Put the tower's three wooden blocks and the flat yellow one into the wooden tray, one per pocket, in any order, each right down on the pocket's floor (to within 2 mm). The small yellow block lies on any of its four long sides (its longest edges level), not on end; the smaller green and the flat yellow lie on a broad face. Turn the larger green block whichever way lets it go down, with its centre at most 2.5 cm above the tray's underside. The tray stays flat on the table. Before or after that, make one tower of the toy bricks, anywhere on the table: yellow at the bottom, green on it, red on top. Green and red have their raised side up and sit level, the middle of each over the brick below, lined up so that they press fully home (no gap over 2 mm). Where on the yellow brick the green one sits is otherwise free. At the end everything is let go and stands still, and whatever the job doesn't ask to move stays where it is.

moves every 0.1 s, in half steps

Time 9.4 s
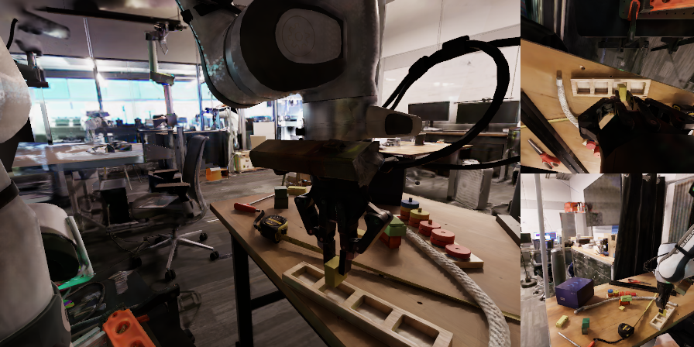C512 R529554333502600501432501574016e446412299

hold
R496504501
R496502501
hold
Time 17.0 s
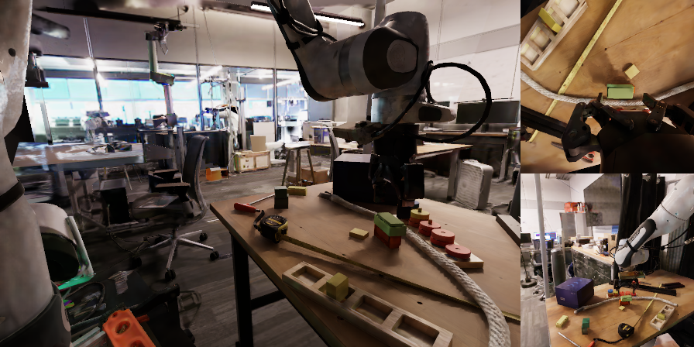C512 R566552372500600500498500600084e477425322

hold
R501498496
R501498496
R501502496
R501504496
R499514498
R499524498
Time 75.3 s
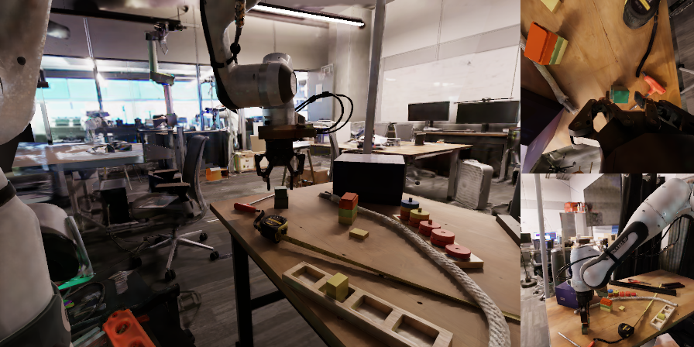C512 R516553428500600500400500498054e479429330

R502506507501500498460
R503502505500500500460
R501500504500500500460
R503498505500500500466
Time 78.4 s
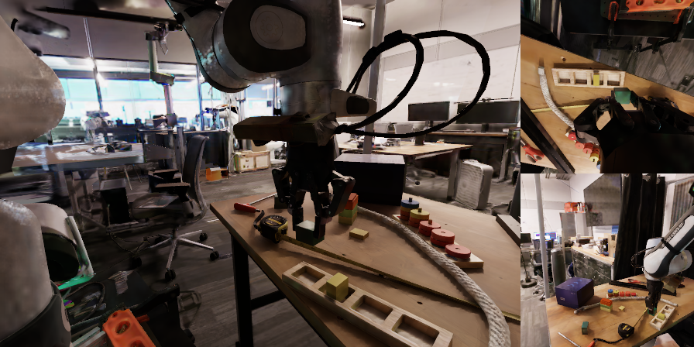C512 R521549347499600499430500572033e436413308

R490562454503510497490
R493550473502506499490
R497532480
R501518484
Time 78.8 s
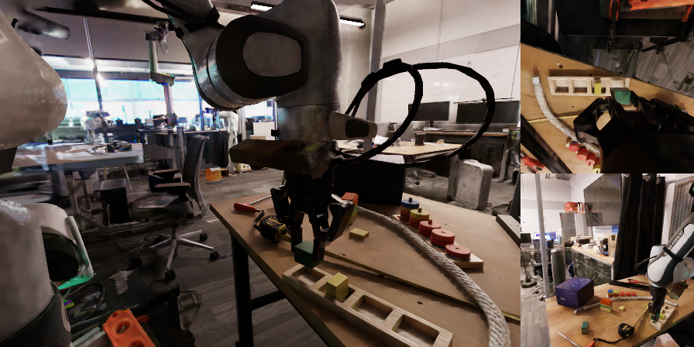C512 R520556344499600500432499573033e441413308

R501510484
R501506484
R501504484
R498504485
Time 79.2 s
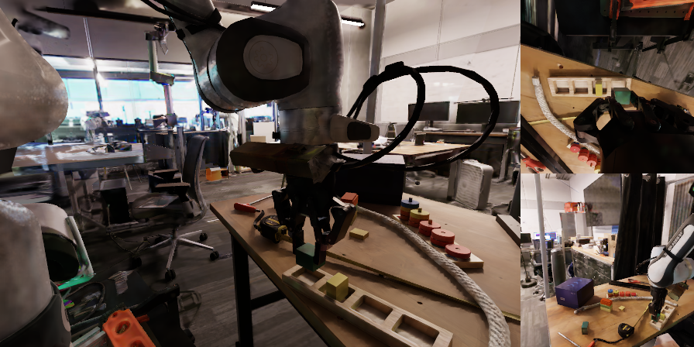C512 R521556343499600501433499574033e441413308

R495504488
R495500494
R497498497
R498496499
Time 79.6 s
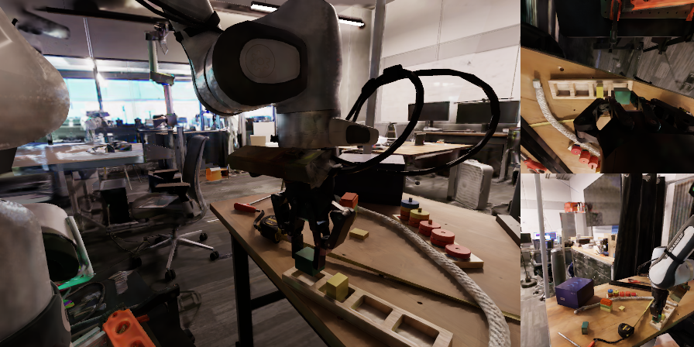C512 R520557342500600500433500574033e441413308

R500494500
R500496500
hold
hold
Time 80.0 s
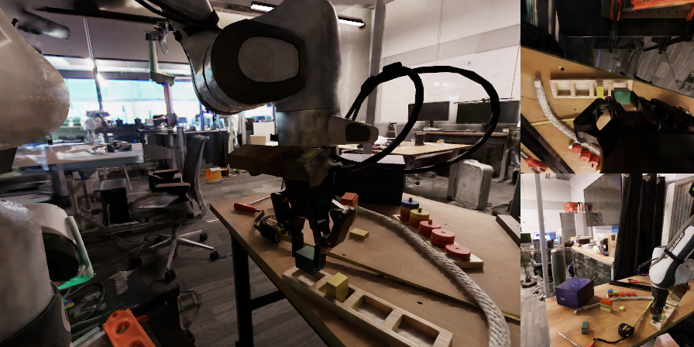C512 R520557342500600500433500574033e441413308

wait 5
R498502499
R497506497
R495512496
R495518496
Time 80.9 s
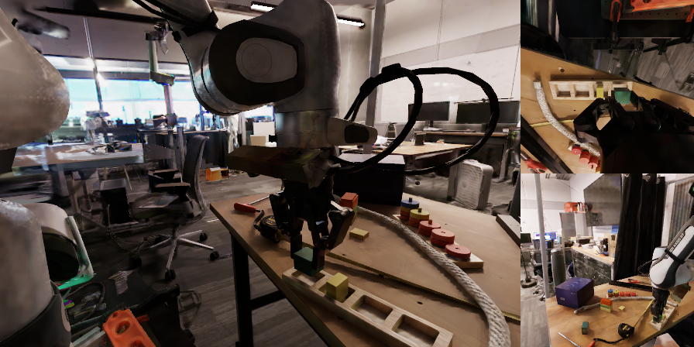C512 R519557342500600500433500574033e440413308

R499518498
R502516501
R503514503
R505512504
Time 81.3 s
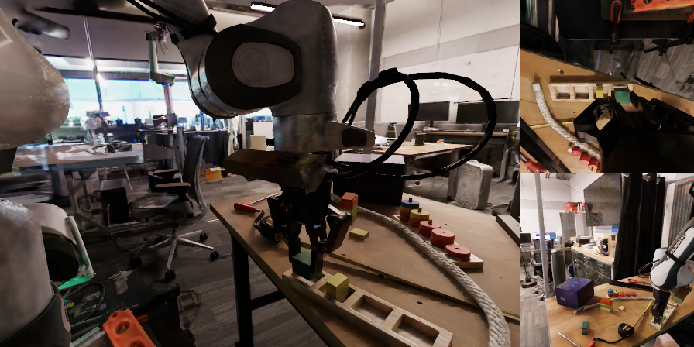C512 R519558341500600500433500574033e441413308

R505510504
R505510504
R505510504
R503508503
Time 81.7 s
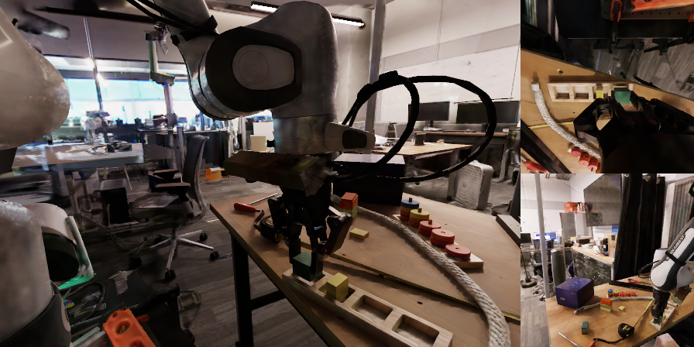C512 R519559341500600501433500574033e442413308

R504506501
R504502501
R504500501
R504498501
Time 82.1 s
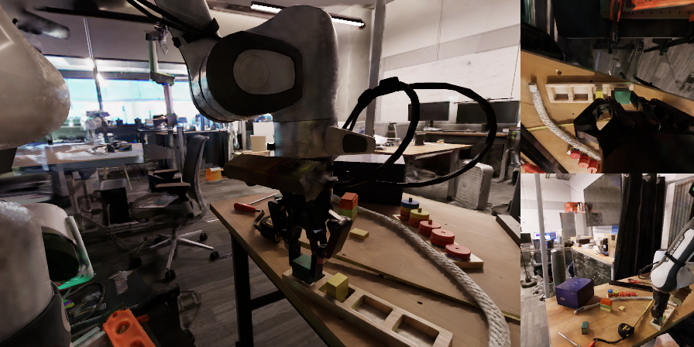C512 R519560341500600501433499574033e443413309

R504496501
R504498501
hold
hold
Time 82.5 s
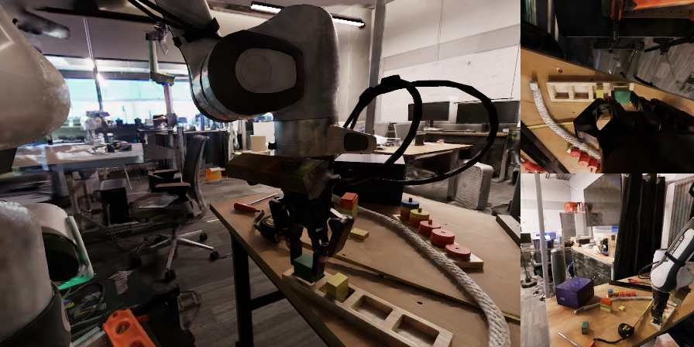C512 R520559341500600501432500574033e443413309

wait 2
R498502499
R498506499
R500508500
R500512500
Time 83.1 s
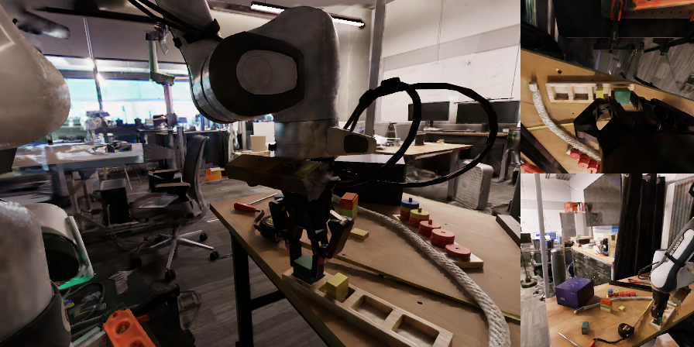C512 R519560341500600500433500574033e444413309

R501514502
R501514502
R501514502
R501510502
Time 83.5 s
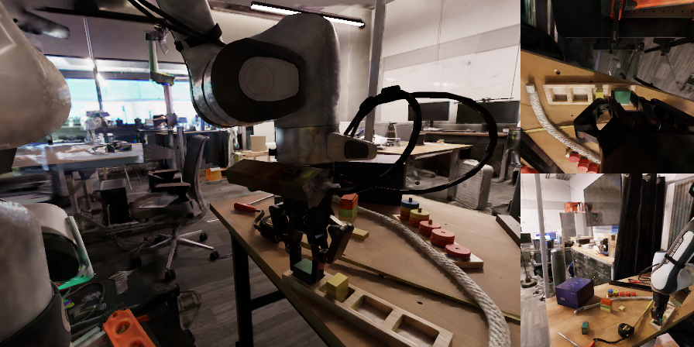C512 R519562341499600500433499574033e446413309

R501506502
R501502502
R501500502
hold
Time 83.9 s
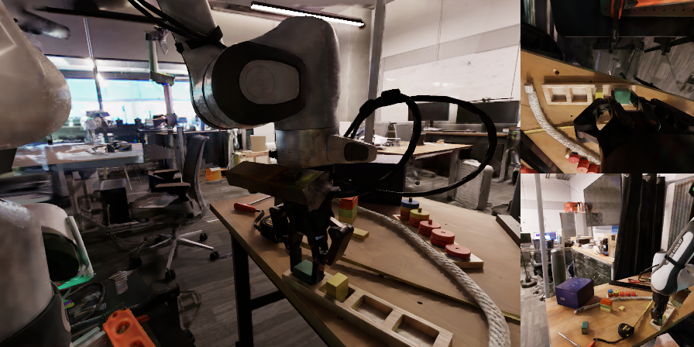C512 R519562341500600500433499574033e447413309

hold
hold
hold
hold
R498500499500502500514
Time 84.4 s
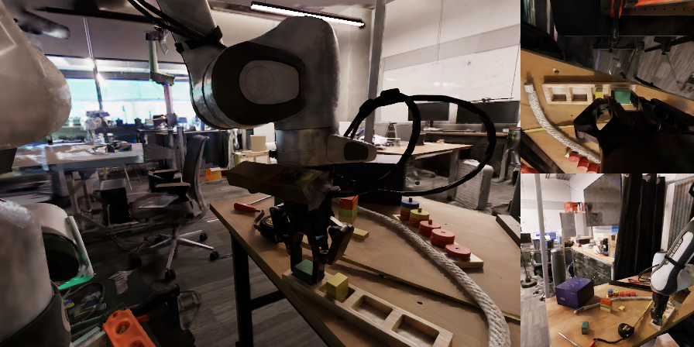C512 R520562341500600501433500574034e447413309

R498500499500502500513
R498500499500500500513
R498500499500500500507
hold
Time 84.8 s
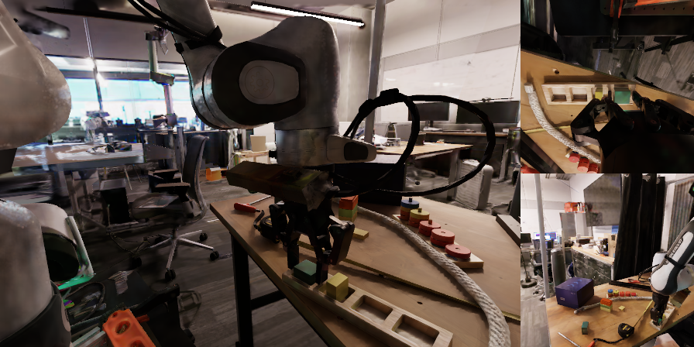C512 R520562342500600500433500574047e446413309

hold
R500492500
R500484500
R500454500500502500500
R501426502
R507418512500514500500
R514418525502522501500
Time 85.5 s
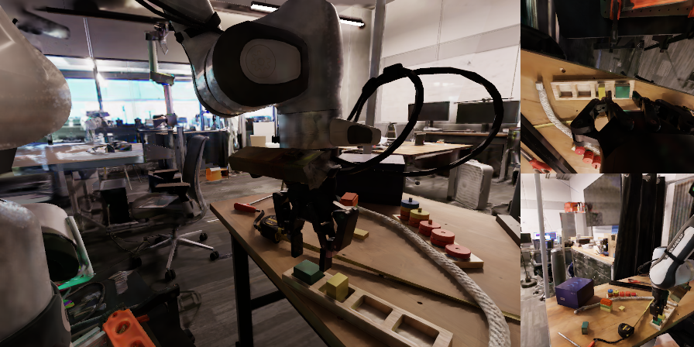C512 R521556342501600500436501577047e441413309

R521442542502538501500
R528464556501552502500
R536482569503564505500
R546492572502570507500
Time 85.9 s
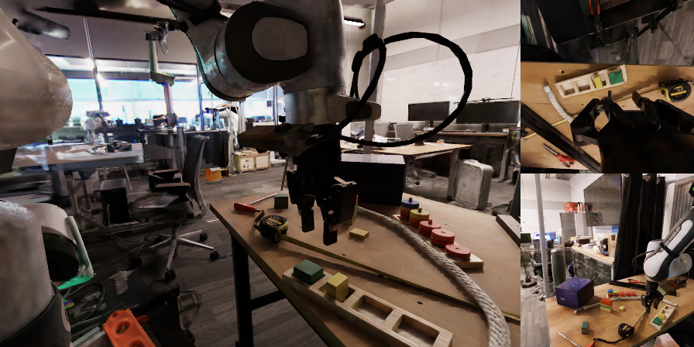C512 R526550349504600501459501591047e440413310

R554500572502574509500
R560504573502576509500
R562506574502576509500
R561506576502576509500
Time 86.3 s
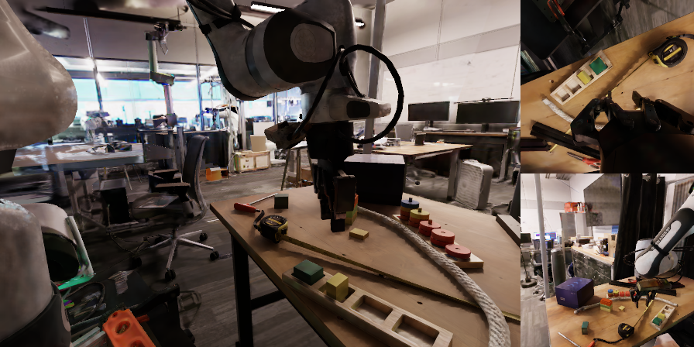C512 R534549359504600500496500600047e451414311

R559504575502576509500
R559504575501578511500
R559504575501578511500
R559506575502576509500
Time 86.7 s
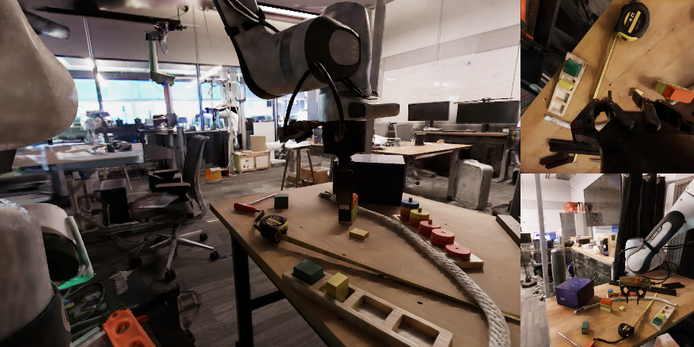C512 R543549369504600501536498593047e464417310

R556518574500574508500
R553528569497570510500
R546552557497558510500
R539570546497548510500
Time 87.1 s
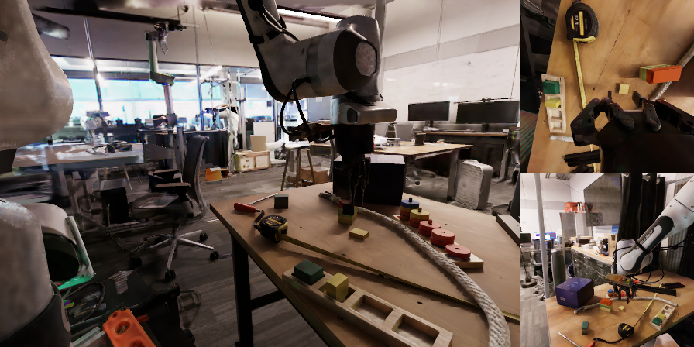C512 R550552379503600502565497576047e476421311

R527566529496532507500
R520556518496520507500
R516534511497510503500
R512518508498506501500
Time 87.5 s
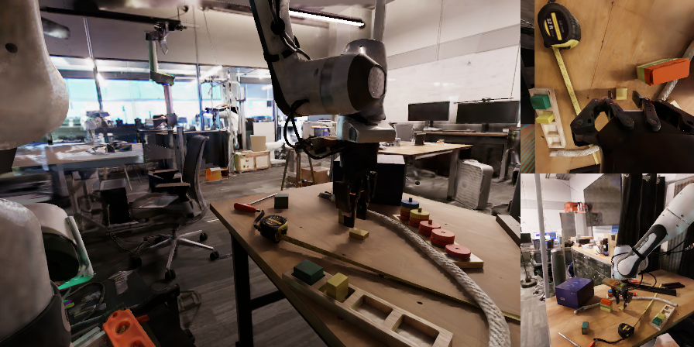C512 R552559382500600502573499568047e484426313

R509508505
R505504504
R506504502
R504506501
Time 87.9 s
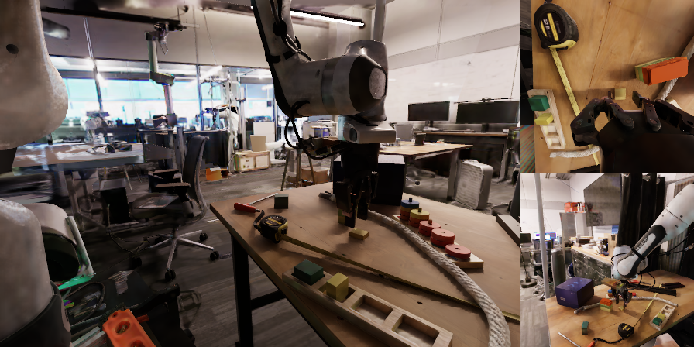C512 R553559382500600502574499567047e484427313

R504506501
R502504501
hold
hold
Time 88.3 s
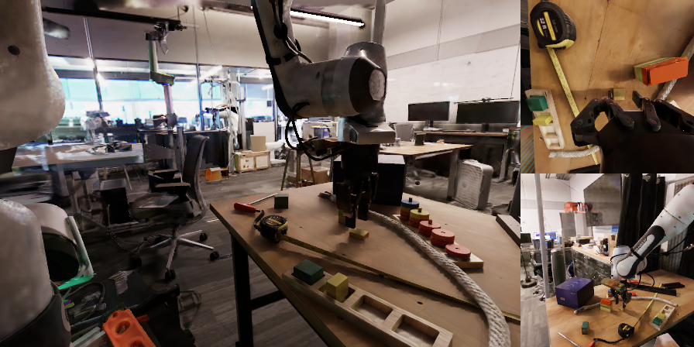C512 R554560383500600501574499567047e485427314

hold
R499500498
R497500497
hold
hold
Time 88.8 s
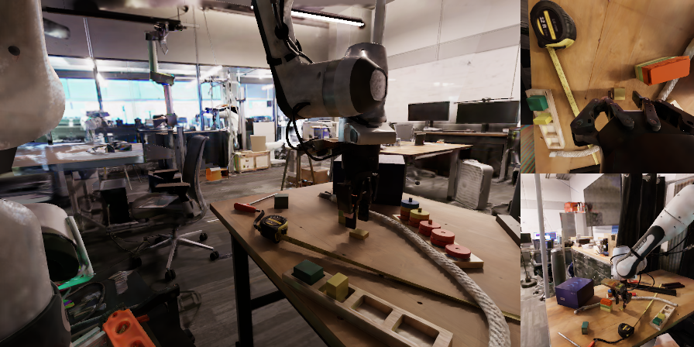C512 R554560382500600500574500567047e485427314

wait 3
R499498498500496500500
R499500498500494500500
R499506496500492500500
R500514494500488500500
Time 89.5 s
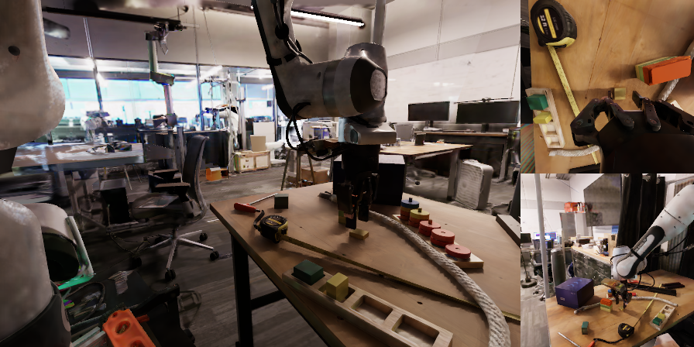C512 R554560382500600500573500568047e485427314

R499522496500490500500
R499528496500492500500
R499526498
R502522501
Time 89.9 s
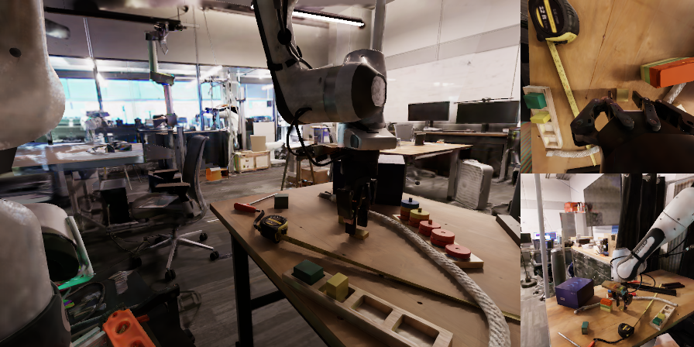C512 R553563381499600498571502570047e486428314

R503514503
R505508506
R507506506
R507504506
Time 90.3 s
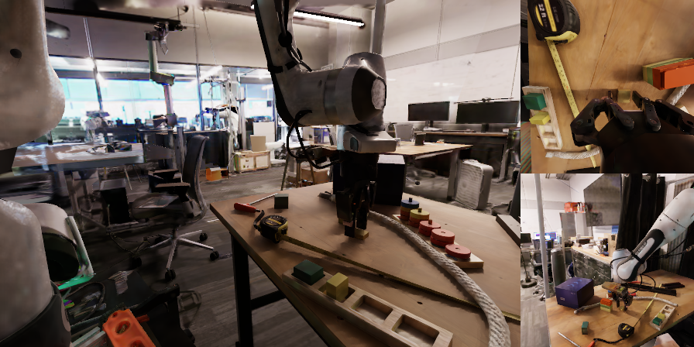C512 R553564381499600498571502571047e487429314

R507504506
R505504504
R502504501502498499460
R500504500502498501460
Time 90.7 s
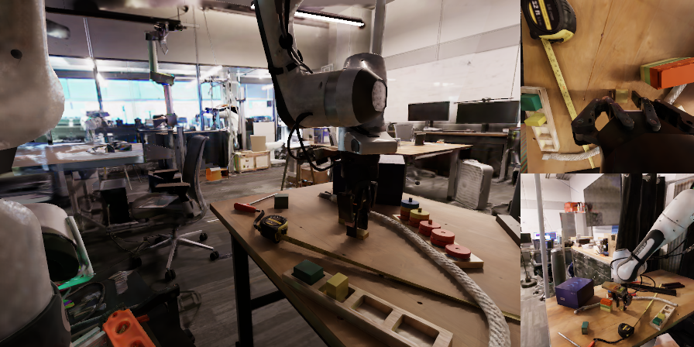C512 R554565381500600500571500571039e487429315

R498502499502500501460
R498500499500500500466
R496500499500500500474
R496500499499500502474
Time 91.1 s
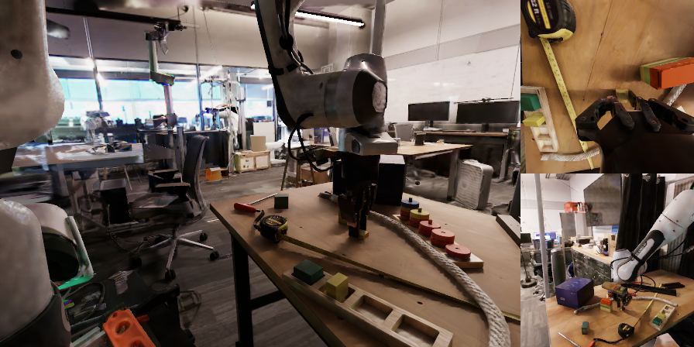C512 R554565381500600500570500571027e487429315

R497500497499500502474
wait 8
R496490499
R496480499
R498452493500504500490
R499422489500506500490
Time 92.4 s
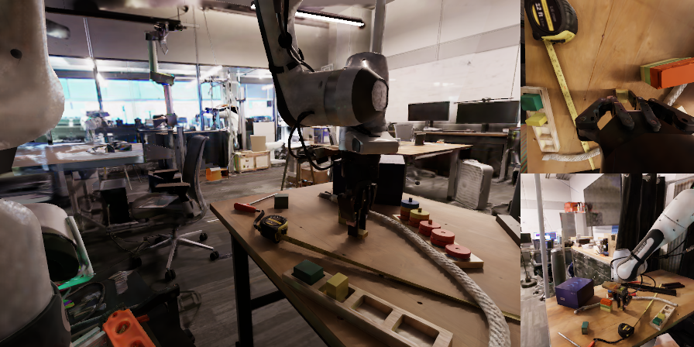C512 R553564381499600500571501570027e486428314

R497416468499520498490
R494422448499534498490
R488446413499556498490
R481468386497574497490
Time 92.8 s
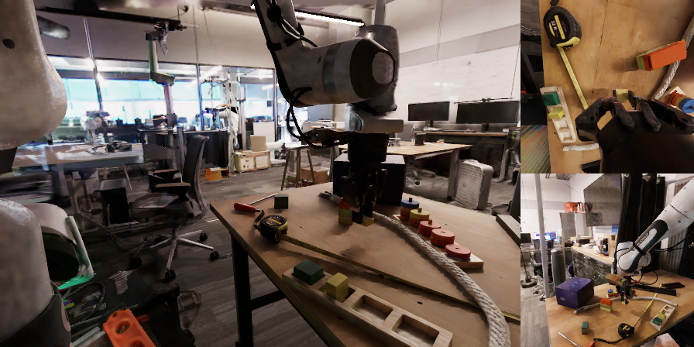C512 R553555374498600501583501556027e479423312

R477482364497588497490
R477486356497596495490
R479486355498600493490
R481484357498602491490
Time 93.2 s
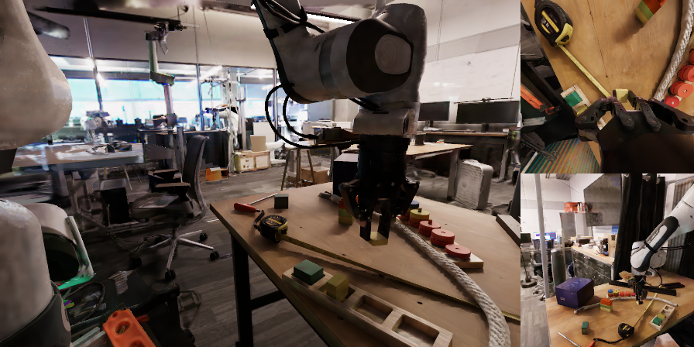C512 R551555353496600500599504513027e471419308

R480484359498602491490
R480484359496602491490
R482484362496602493490
R483484364496600493490
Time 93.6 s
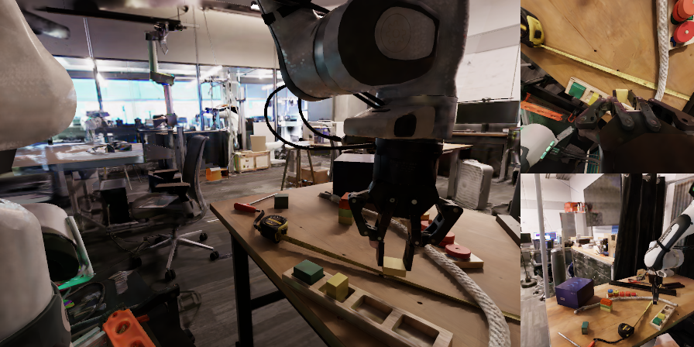C512 R548554332496600500593503462027e463416305

R486486382498590493490
R488488397498578491490
R491504429498558491490
R494520455498540493490
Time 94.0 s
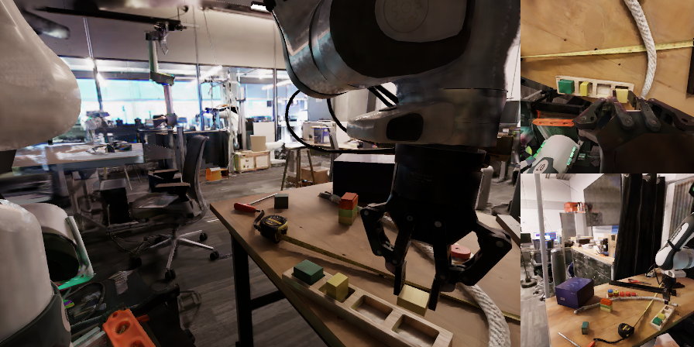C512 R546555316497600501573503432027e459414302

R498526479498524493490
R502528492498514493490
R509520496497508495490
R511512497497506495490
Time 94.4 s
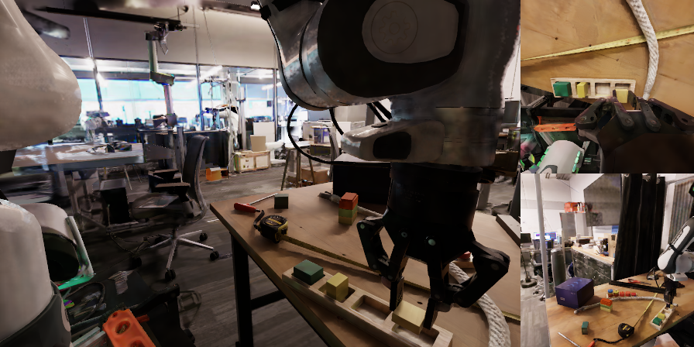C512 R544558315497600501568502427027e460415302

R513506498497504495490
R516502496497502495490
R516500496497502495490
R516500496497502495490
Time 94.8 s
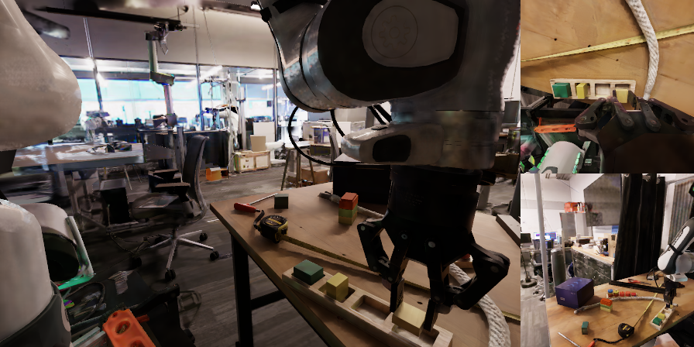C512 R545559315498600501568502426027e461415302

R514500496
R509500498
R506500500
R503500503
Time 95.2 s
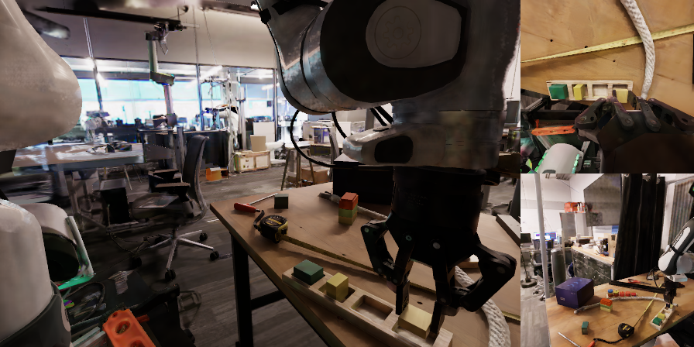C512 R546559314499600500567500426027e461415302

R503500503
hold
hold
hold
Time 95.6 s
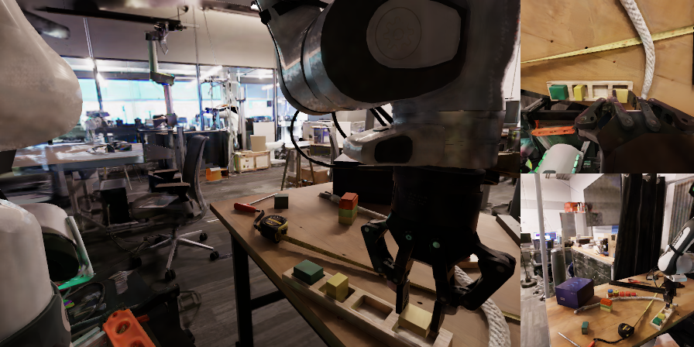C512 R546559314500600500567500426027e461415302

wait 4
R499500502
R499502502
R501508504
R501514504
R503518505
R503520503
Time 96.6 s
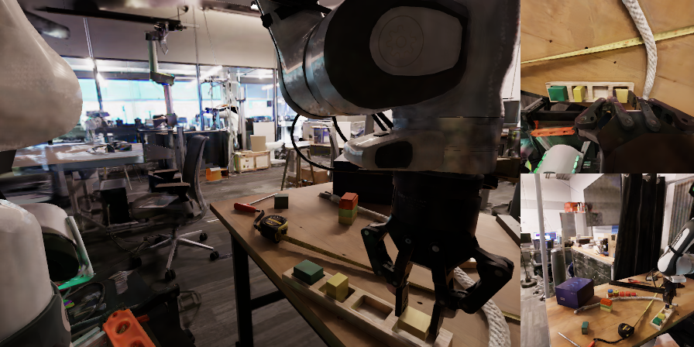C512 R546560315499600500567500426027e463415301

R503518503
R503514503
R504508501
R502502501
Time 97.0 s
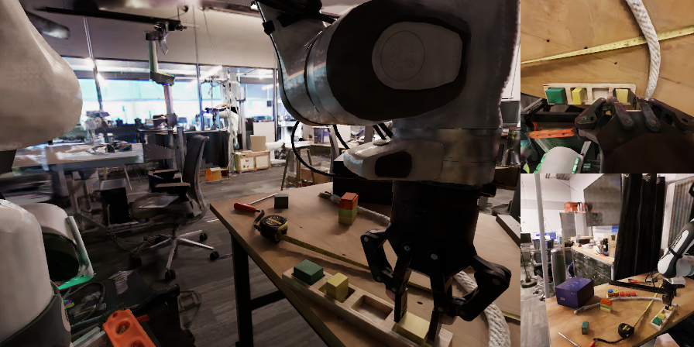C512 R546562315499600500567501426027e465416301

R502500499
hold
hold
hold
